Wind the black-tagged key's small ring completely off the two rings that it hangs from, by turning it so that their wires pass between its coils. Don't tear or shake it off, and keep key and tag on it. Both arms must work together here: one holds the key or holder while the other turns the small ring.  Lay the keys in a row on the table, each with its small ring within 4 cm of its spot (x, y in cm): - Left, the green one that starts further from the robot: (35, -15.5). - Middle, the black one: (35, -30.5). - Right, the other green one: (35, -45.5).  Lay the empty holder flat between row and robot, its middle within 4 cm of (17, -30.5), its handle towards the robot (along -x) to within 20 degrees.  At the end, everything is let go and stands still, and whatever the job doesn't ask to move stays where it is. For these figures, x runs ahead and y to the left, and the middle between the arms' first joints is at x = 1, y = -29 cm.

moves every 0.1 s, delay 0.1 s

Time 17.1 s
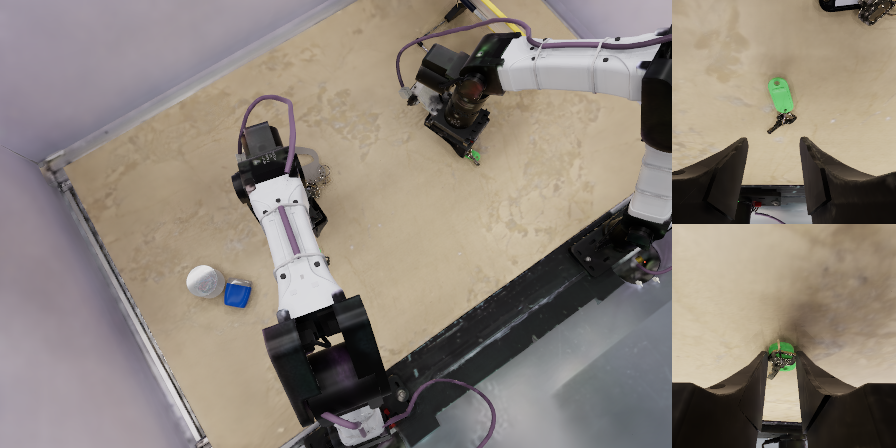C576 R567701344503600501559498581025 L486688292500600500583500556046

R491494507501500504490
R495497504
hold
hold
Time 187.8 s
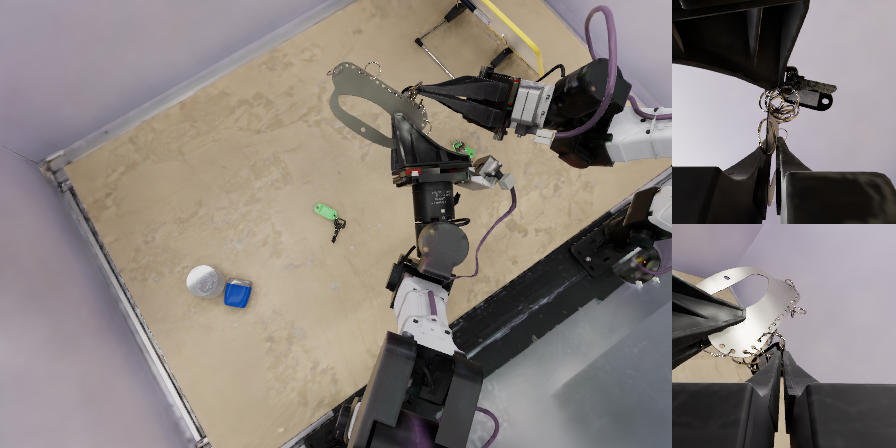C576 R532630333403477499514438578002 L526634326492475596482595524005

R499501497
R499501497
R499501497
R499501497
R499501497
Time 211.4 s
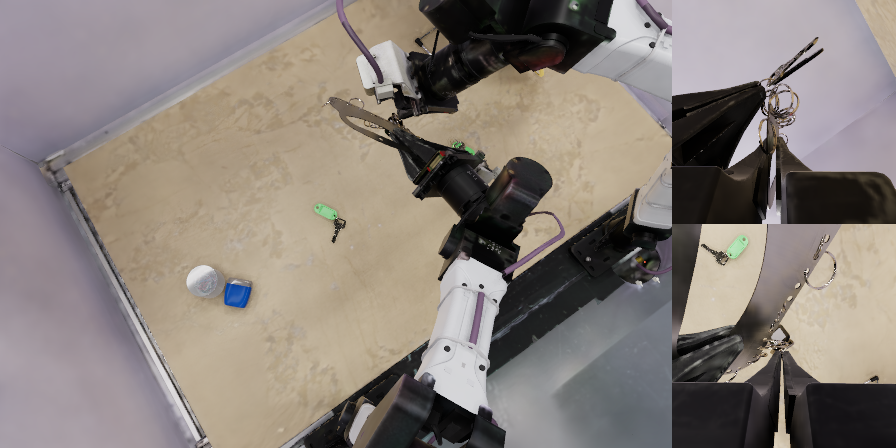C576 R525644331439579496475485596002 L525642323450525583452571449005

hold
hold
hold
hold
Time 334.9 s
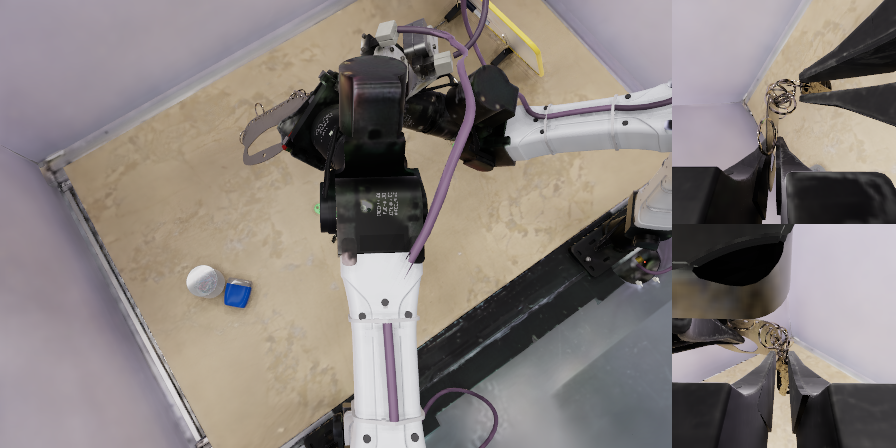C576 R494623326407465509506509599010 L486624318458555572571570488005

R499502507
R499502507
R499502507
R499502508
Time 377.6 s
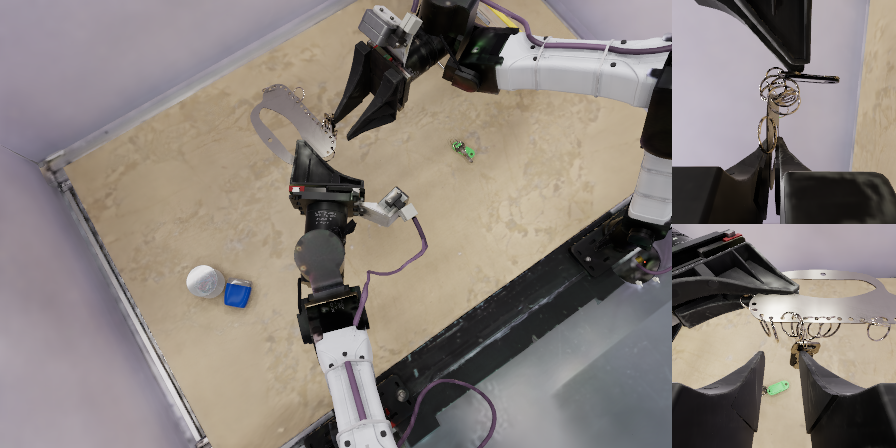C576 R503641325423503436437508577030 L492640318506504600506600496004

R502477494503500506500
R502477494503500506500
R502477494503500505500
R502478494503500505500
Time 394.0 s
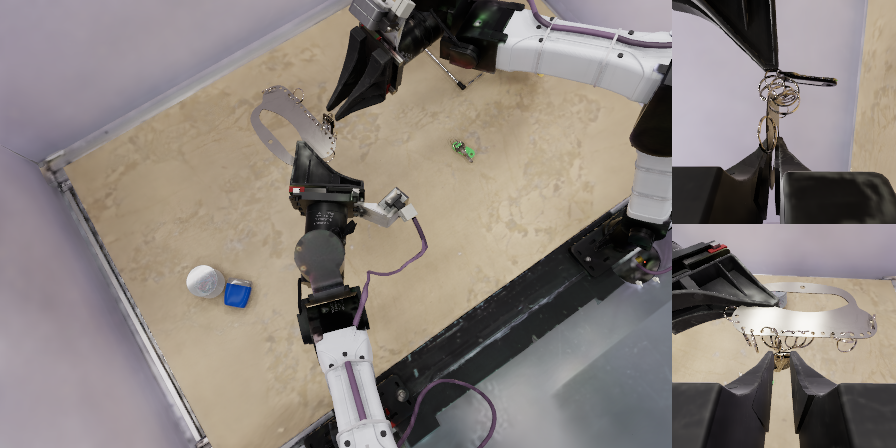C576 R500637329422508437437502578014 L492640318506504600506600496004

hold
R499501499
R499501499
R498501498
R498501498
R498501499
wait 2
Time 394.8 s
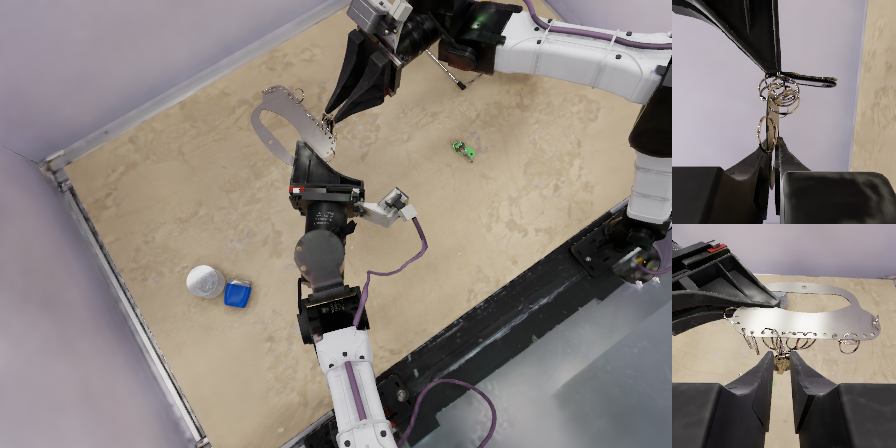C576 R500637328423508437437503578014 L492640318506504600506600496004

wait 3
R499498501
R498498501
R498498501
R499497501
R499496501
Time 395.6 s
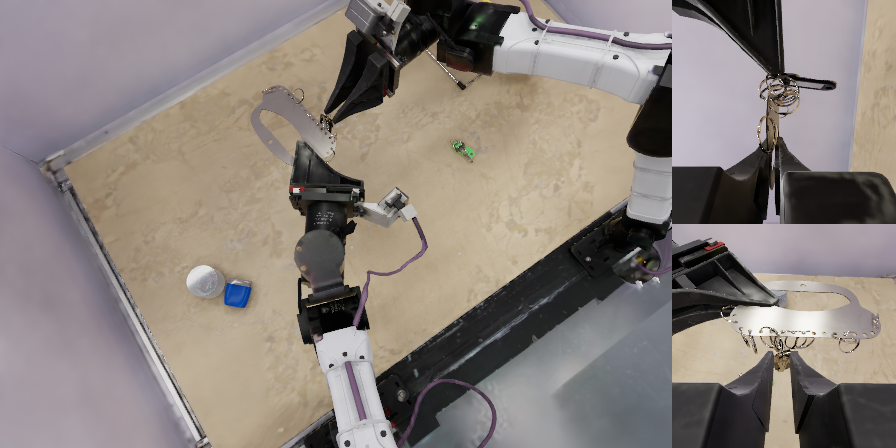C576 R499638328422508437437503578014 L492640318506504600506600496004

R499496501
R500496500
hold
hold
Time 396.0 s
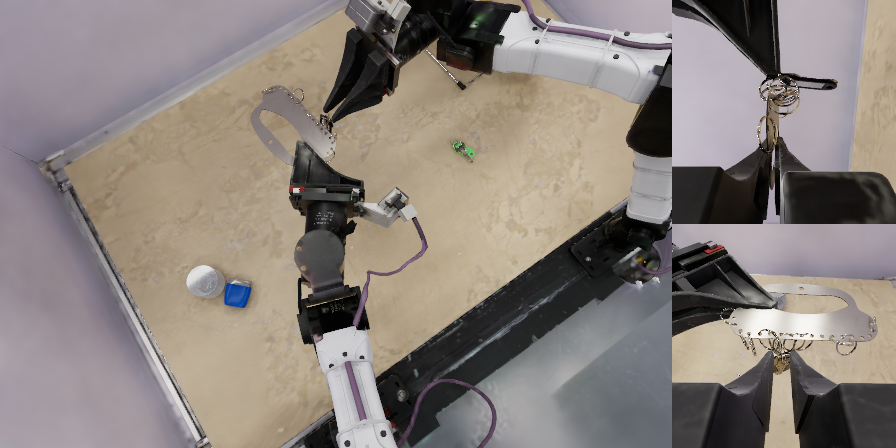C576 R499637329422508437437502578014 L492640318506504600506600496004

R500500500500500500485
R500500500500500500485
R500500500500500500492
hold
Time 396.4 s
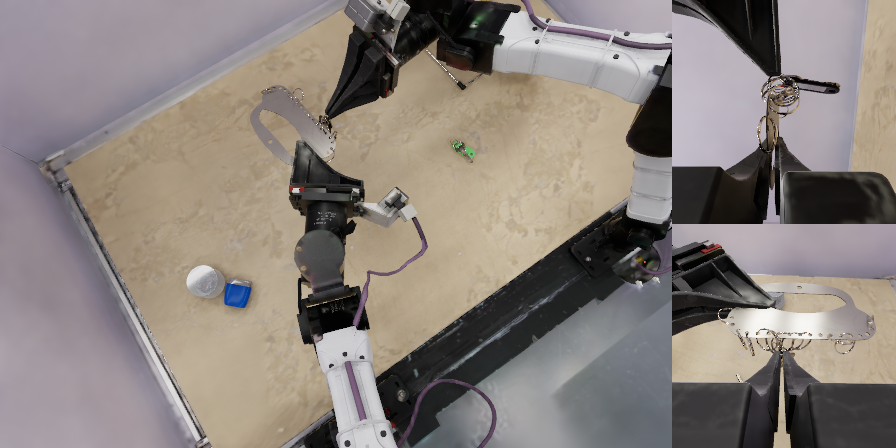C576 R499637329422508438438502579002 L492640318506504600506600496004

hold
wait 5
R501500499500500500514
R501500500500500500507
R501500500500500500505
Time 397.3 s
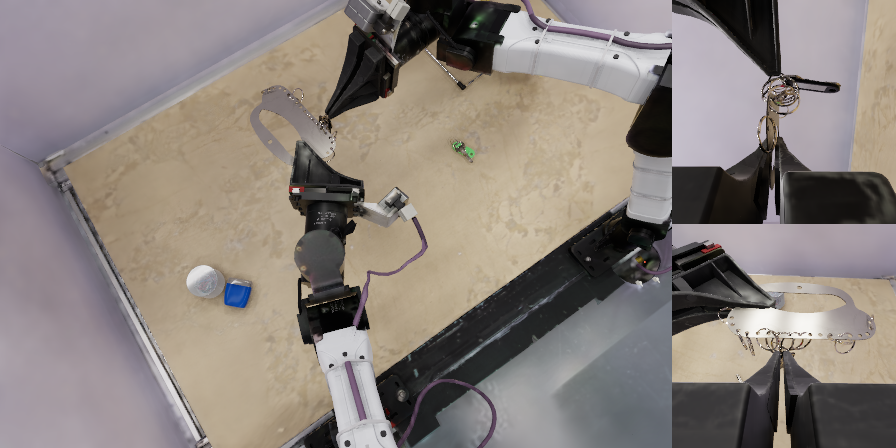C576 R499637329422508438438502579003 L492640318506504600506600496004

hold
hold
hold
hold
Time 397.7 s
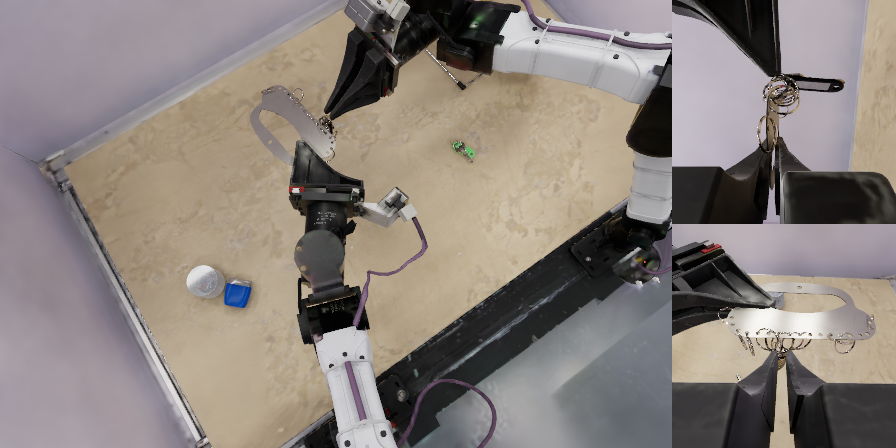C576 R499637329422508438438502579007 L492640318506504600506600496004

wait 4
R501502500497500503500
R501503500494499507500
R501504500492499509500
R501499501491499511500
R500497502491498512500
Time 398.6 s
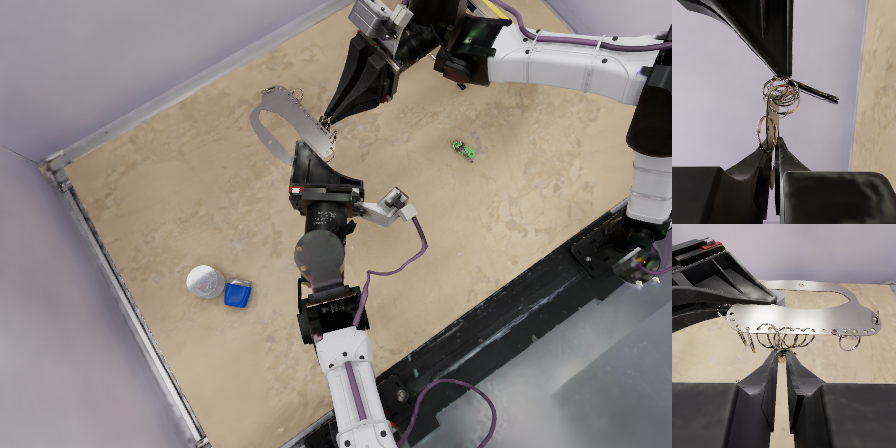C576 R499640328421503438438502579007 L492640318505504600506600496004

R500500502491498511500
R501501502492498509500
R501501501493499506500
R501501501495500503500
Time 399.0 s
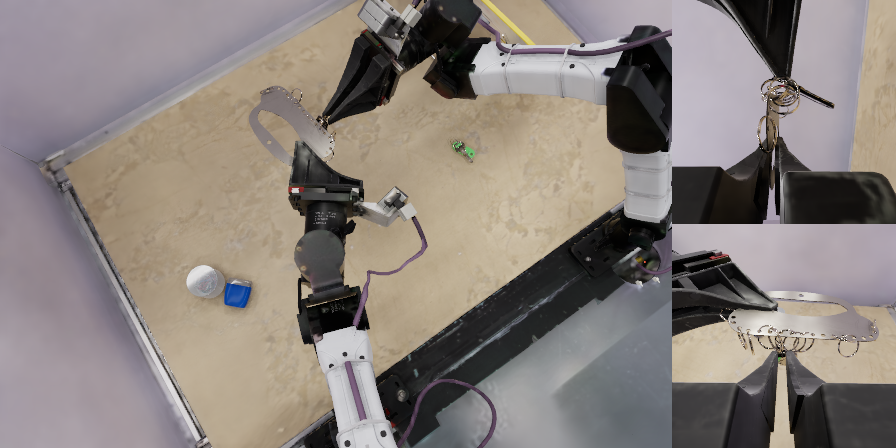C576 R499639328423489437436500577007 L491640318505504600506600496004

R501501502496500501500
R500502502497500499500
R500505503497501498500
R499507503496501497500
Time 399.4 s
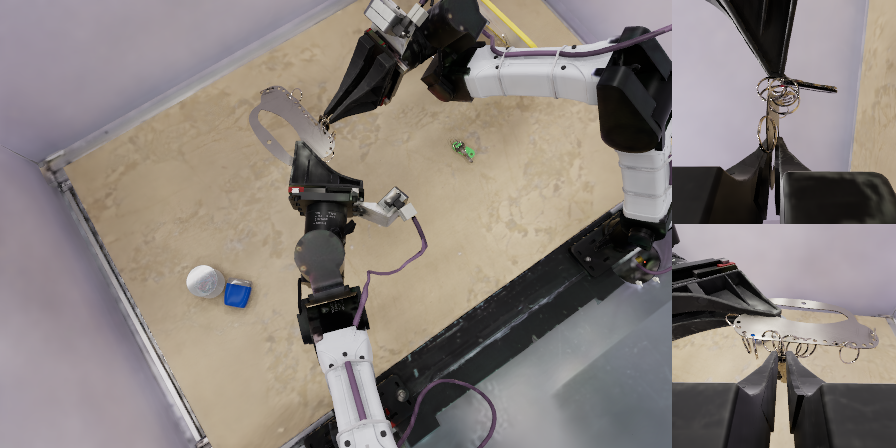C576 R499638328425485436435498576007 L491640318505504600506600496004

R498508504497501497500
R498508504497501497500
R498507503498501498500
R499503502
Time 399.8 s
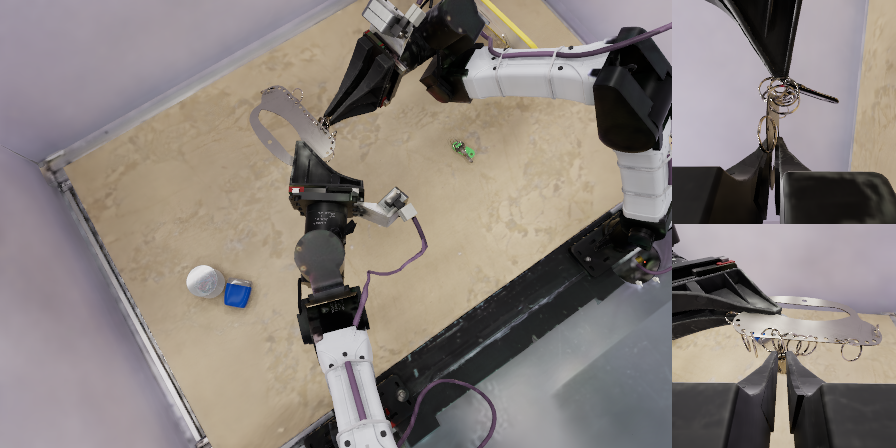C576 R499639328425485436435501576007 L492640318505504600506600496004

hold
hold
hold
R499498500502500497500
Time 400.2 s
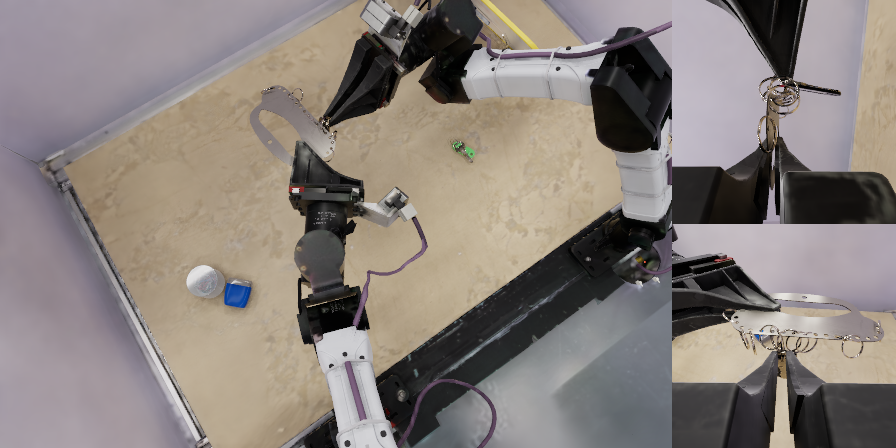C576 R499640328425485436435502576007 L492640318505504600506600496004

R499496500505500495500
R499494500507499493500
R501485499510498493500
R502473497512497496500
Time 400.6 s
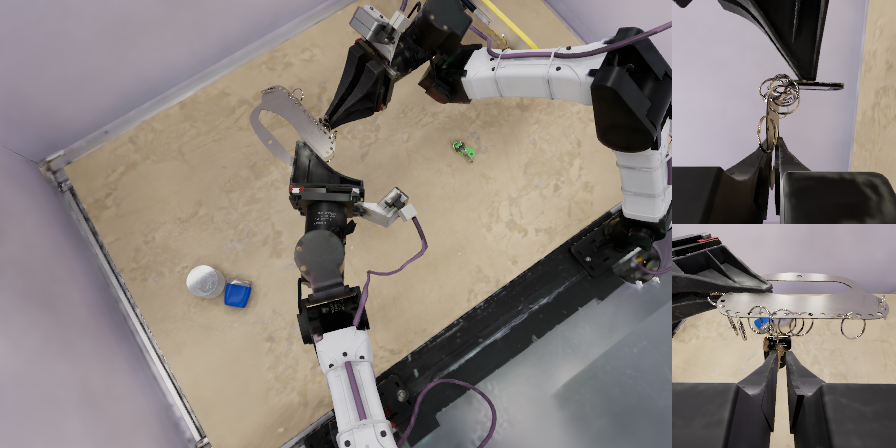C576 R498646329423492437437509577007 L492640318506504600506600496004

R504466495513496498500
R506467493511495500500
R505474491509495500500
R506479490507495501500
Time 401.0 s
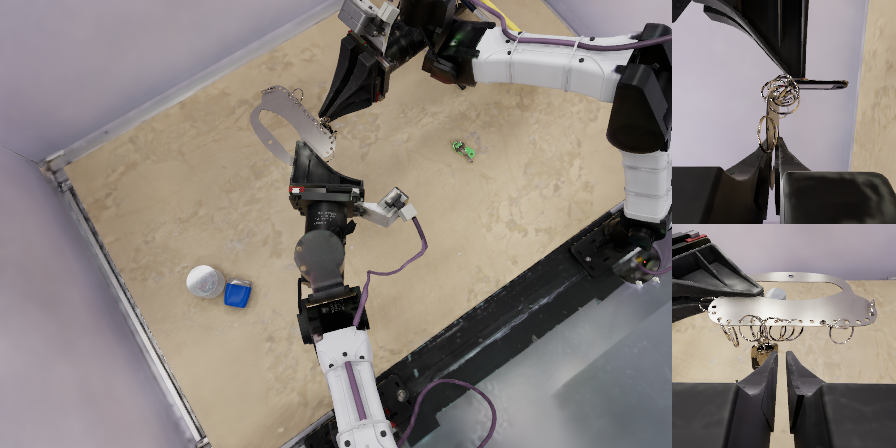C576 R497643330422501437437508577007 L492640318506504600506600496004

R505478490506496503500
R505476490505496505500
R504473491505496507500
R504471491505496507500
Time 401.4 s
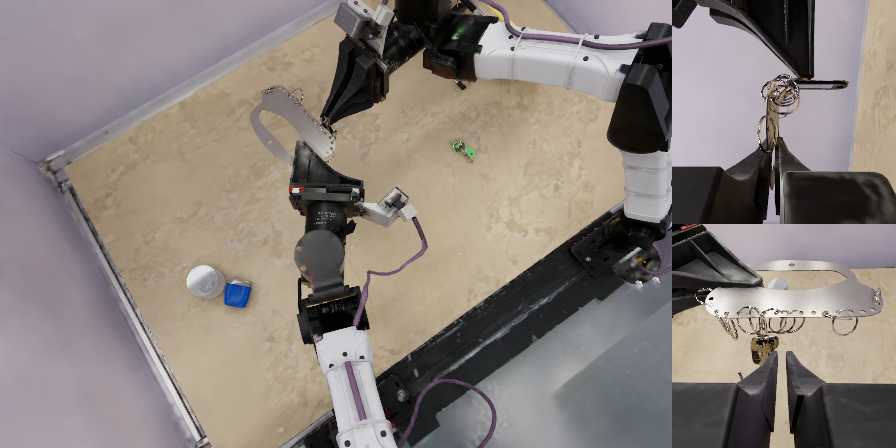C576 R497645331423506437437510577007 L492640318506504600506600496004

R504470491505496508500
R504471491505496507500
R504474492504496506500
R503482495503497504500
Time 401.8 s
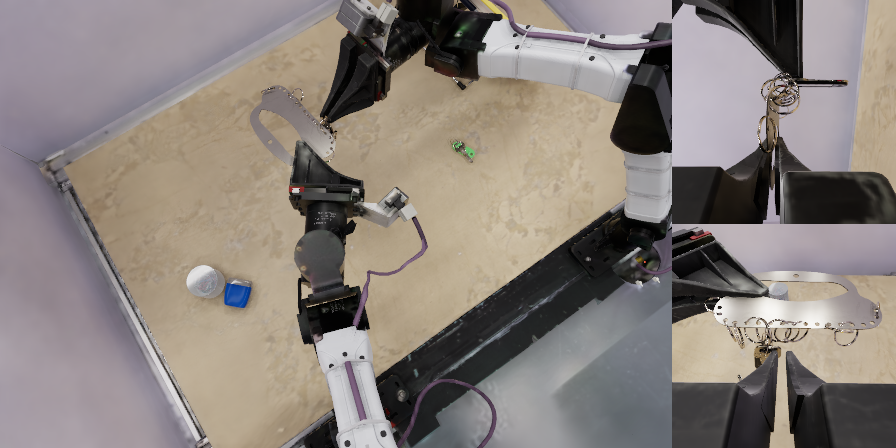C576 R497641329424505436436505577007 L492640318506504600506600496004

R502495496
R500507498
R499511500498500497500
R499510501498500498500
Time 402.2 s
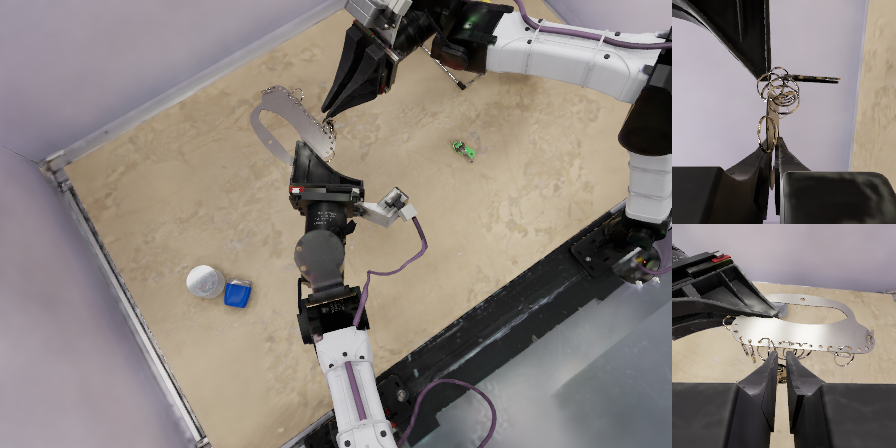C576 R498635328425504434434500575007 L492640318506504600506600496004

R499510501
R499510501
R499510501
R499510501
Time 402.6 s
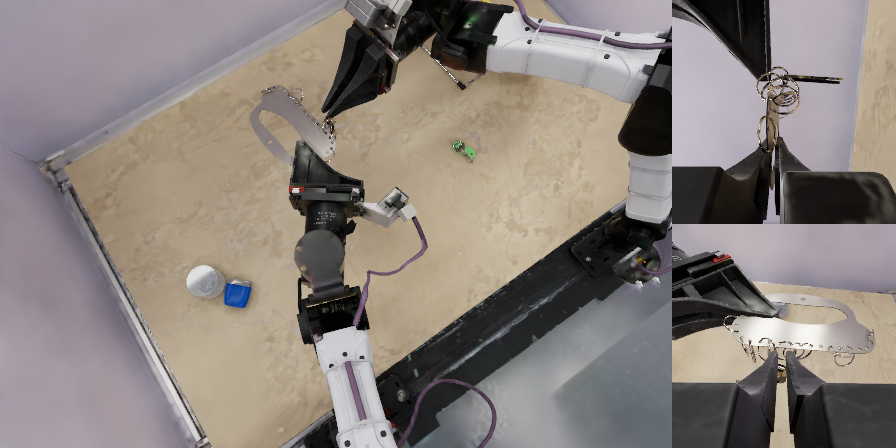C576 R498635328425504434434499575007 L492640318506504600506600496004

R499509501498500498500
R499508501498500498500
R499508501498500497500
R499508501
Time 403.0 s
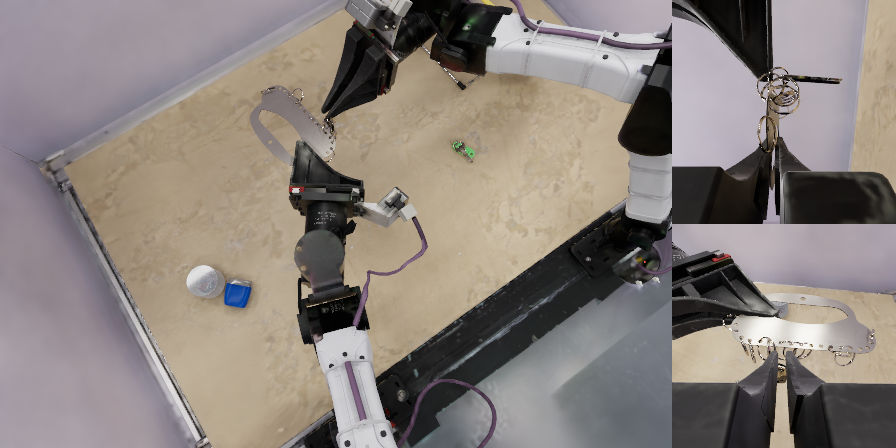C576 R498636328425503434434500575007 L492640318506504600506600496004

R499507501
R500505500
hold
R501498500
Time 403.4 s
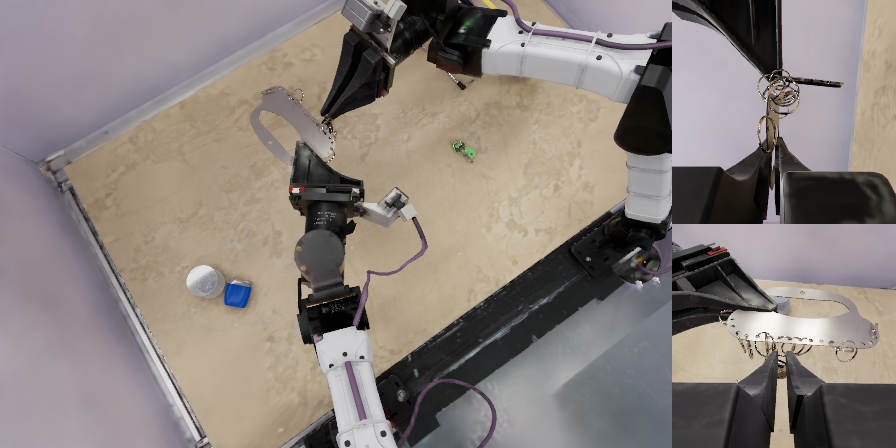C576 R498638328425504434434502575007 L492640318506504600506600495004

R501498500
R501498500
R501497500
R500497500
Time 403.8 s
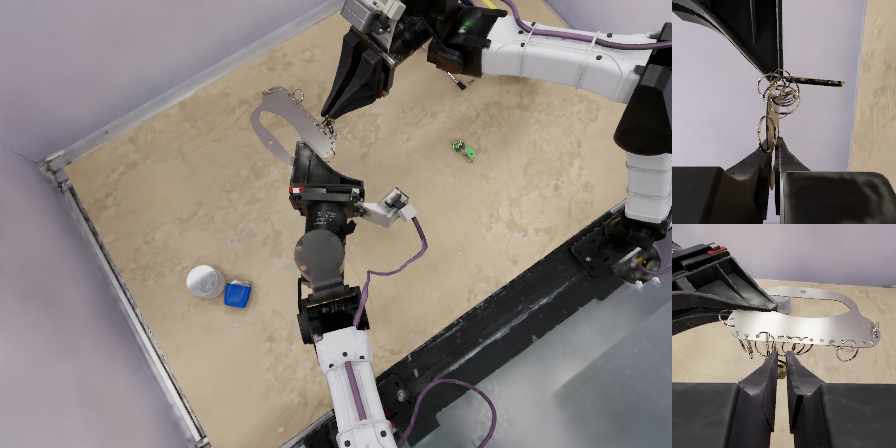C576 R498638328425504434434503575007 L492640318506505600506600495004

R500497500
R500496500
R500496500 L499498500
R501497500501506501500
R502497500501511501500
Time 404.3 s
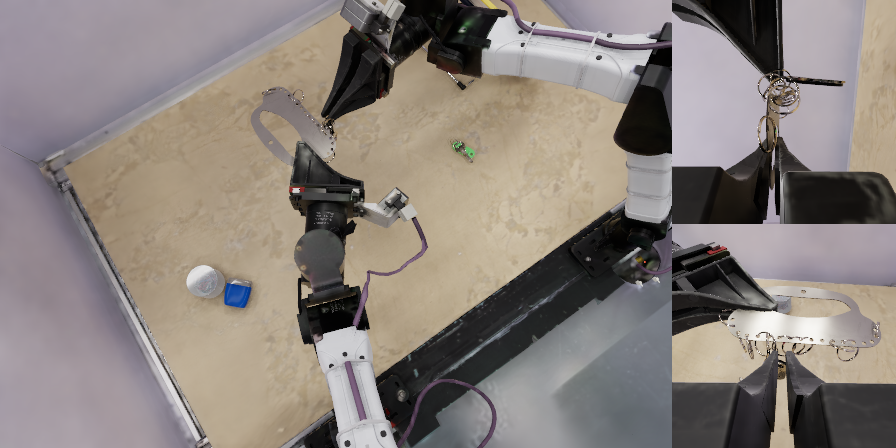C576 R498638328425505434434503575007 L492641318506505600506600495004

R503498499501517501500
R503493498502519502500 L499496500
R501487497503520505500 L499497500
R499480500504522507500
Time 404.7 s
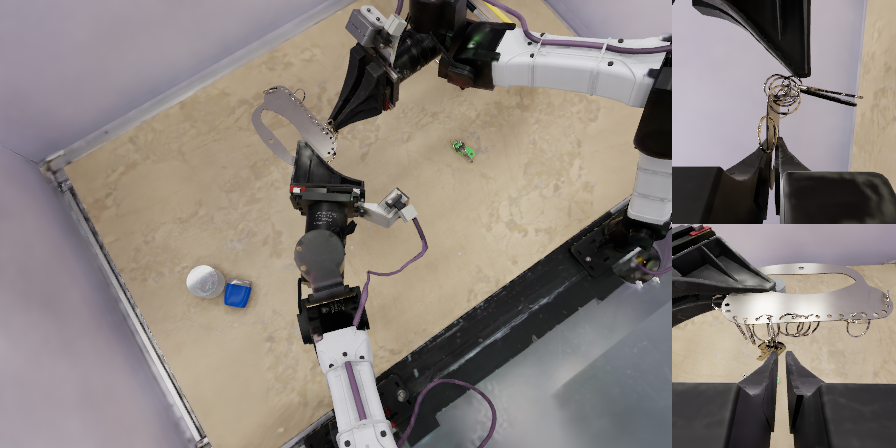C576 R500644327418509443443509582007 L492640318507504600506600496004

R499476505505523509500
R498476509505524509500 L500503500
R497476510505519509500 L500503500
R496477510504514509500 L500503500
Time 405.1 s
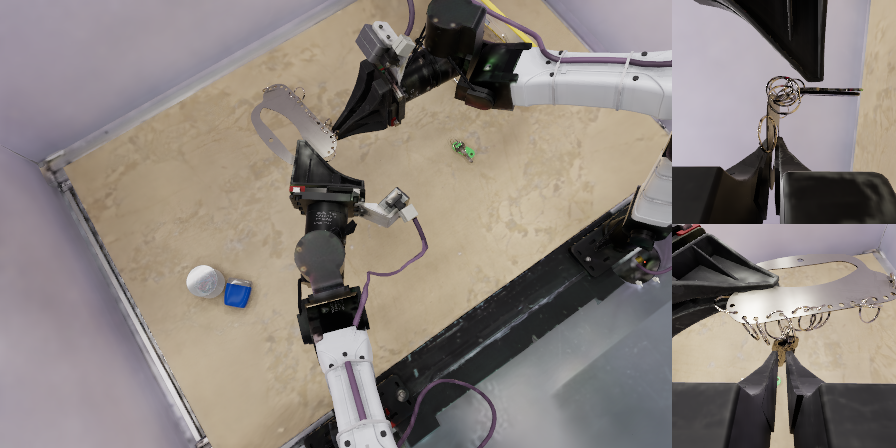C576 R501644325410510457457508590007 L492639318506503600505600497004

R496477510504509508500 L500503500
R498479509503507508500 L500503500
R499479507503505508500 L500503500
R499479505503505508500 L500502500
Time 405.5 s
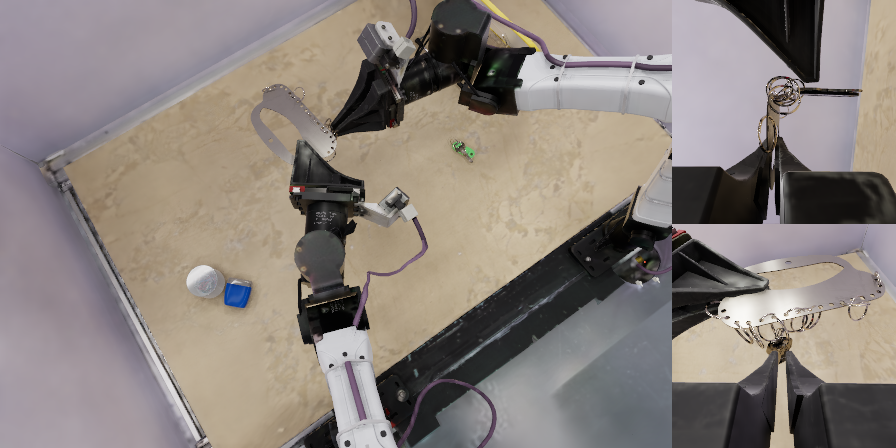C576 R500644326408510463463507593007 L492639318506503600505600497004

R500480504503504507500 L500502500
R500482503503502506500 L500502500
R500488501502501504500 L500502500
R499496500 L500502500
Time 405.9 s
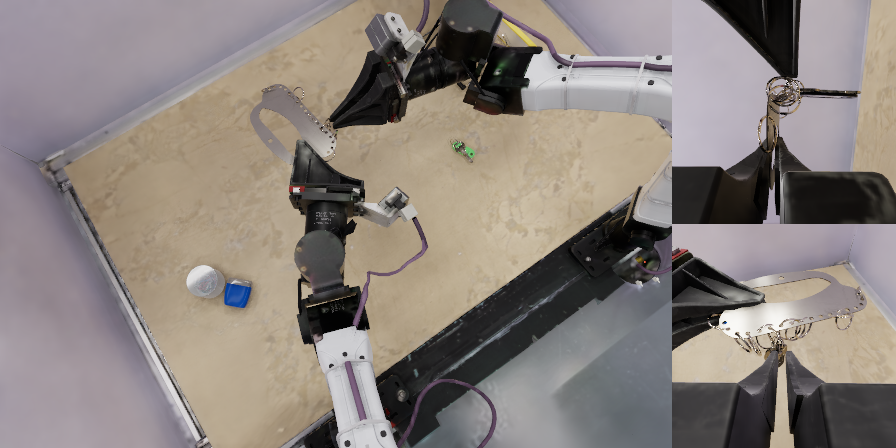C576 R500639327406506466466502594007 L492639318506503600505600497004

R499502500 L500502500
R499505500
R499505499
R499504499
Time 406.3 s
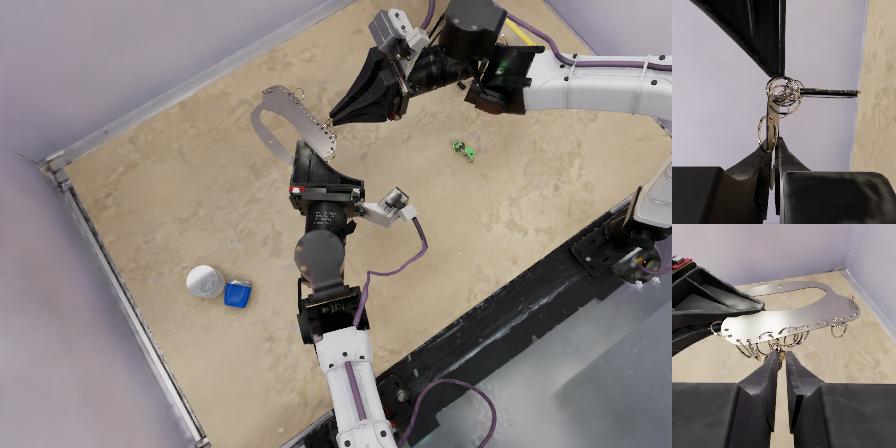C576 R500638327406504467467501594007 L492640318506504600506600496004

R499504499
R499504500
R500504500
R500504500
R500504500
R504504502
R508504503
R511504504500498499500 L500499500500503500497
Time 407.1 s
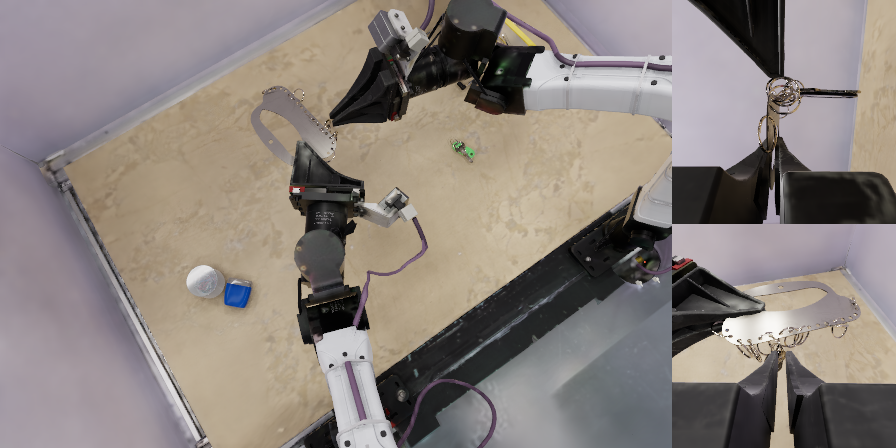C576 R500638327406504467467501594007 L492640318506504600506600495004

R513505505500497500500 L500499501500505500497
R513502504500494501513 L500499502500508500497
R512501505500492502513 L503500503501511500497
R510500505501490503509 L505501504500514500497
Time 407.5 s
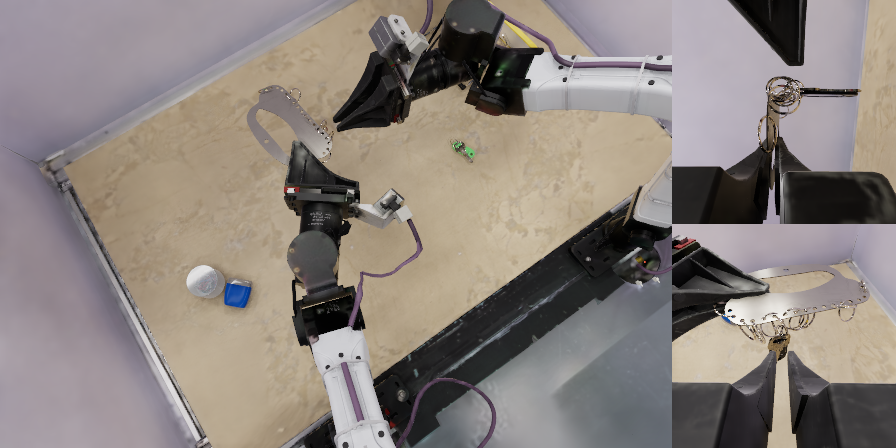C576 R502641327407506464464503593014 L490639318508504600506600496004

R508502504500488503500 L507504505500516500497
R506506503500487503500 L508502505501517500497
R504508504500486503500 L509500505502518501497
R503507504500486503500 L510498504502519501497
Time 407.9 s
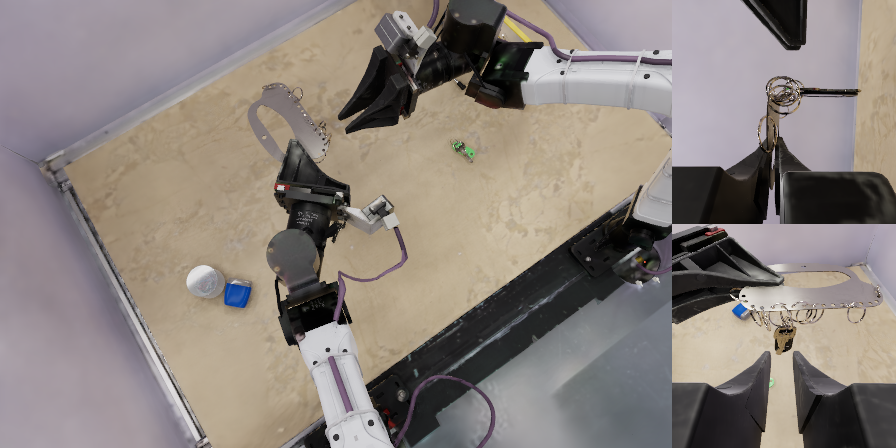C576 R504642327410505456456504590019 L489641319518504598506600494004

R503502504501486504500 L510497504503519501497
R504501505501486504500 L510496503503520501497
R504502505501486504500 L511498503503520501497
R504504505501486504500 L510500502502519501497
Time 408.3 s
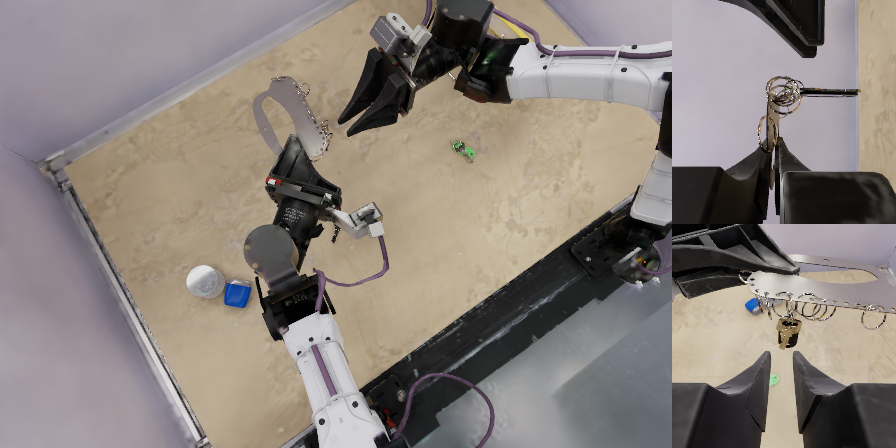C576 R505644327416504447447504585019 L489640320530503595506600495004

R504505504500487503500 L510500501502519501497
R502503502500489503500 L510501501502519501497
R500501501501492503500 L509501501502519501497
R497499500501495502500 L509503500501515500497
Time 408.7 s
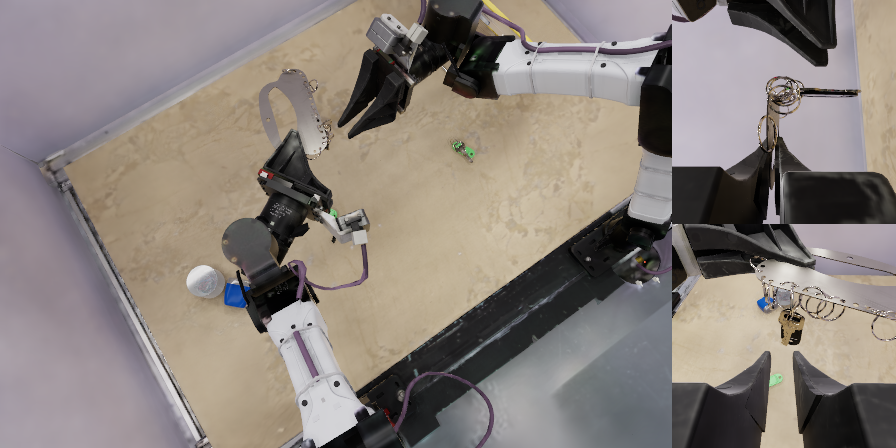C576 R505646327423501437437504577019 L490639321546501589504600497004

R495499499501497502500 L508504499500511500497
R495500500501498502500 L508504497499507499497
R496502501 L505505498499504499497
R497503501 L503506499498503499497
